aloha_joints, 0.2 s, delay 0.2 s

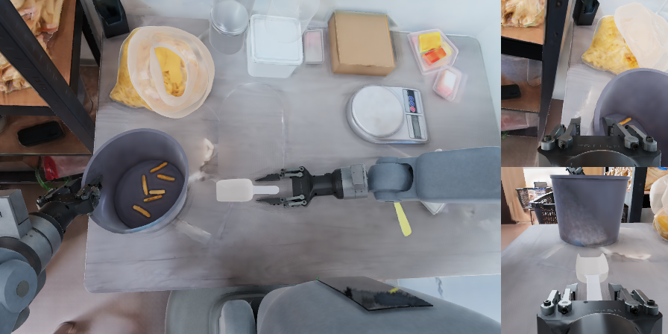R joints -159 -49 69 100 56 32 -8, 305 37 17, 0 92 -39, 100 0 -1, 44. L joints 155 -35 -98 -131 -93 28 -4, 313 388 122, 62 -19 -76, 1 -97 25, 32. Camera 153 204 854, 24 -17 -96, -4 -99 16
[2.700, -0.607, -1.714, -2.293, -1.631, 0.488, -0.069, 0.31, -2.773, -0.852, 1.196, 1.754, 0.976, 0.555, -0.137, 0.43]

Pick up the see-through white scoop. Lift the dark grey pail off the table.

[2.699, -0.607, -1.718, -2.298, -1.637, 0.492, -0.076, 0.40, -2.774, -0.850, 1.201, 1.759, 0.969, 0.566, -0.131, 0.50]
